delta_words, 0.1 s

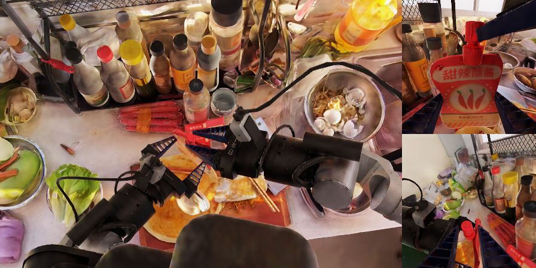R -16 810 170, -92 27 29, 37 35 86, 34. L -20 901 169, 67 18 72, 74 -9 -66, 80. Camera 1096, 0 98 22, 100 0 0

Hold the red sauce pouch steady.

R left 1 up 3 near 1 tipnear 2 ccw 3 tipright 9 open 1 L right 0 tipaway 0 close 40
